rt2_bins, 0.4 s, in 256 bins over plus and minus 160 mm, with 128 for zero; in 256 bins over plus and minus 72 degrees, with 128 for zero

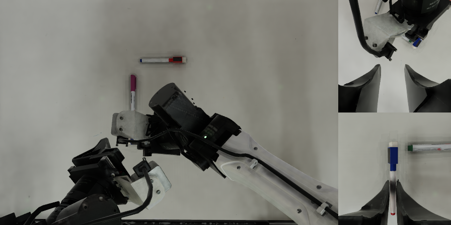R 227 24 44, -2 65 -76, 100 -1 -3, 8. L 192 90 191, 68 -37 -63, -72 -46 -51, 33. Camera 163 -14 736, 18 0 -98, 1 -100 0

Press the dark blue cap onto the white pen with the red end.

0 128 128 121 128 128 128 255 119 120 149 114 159 184 128
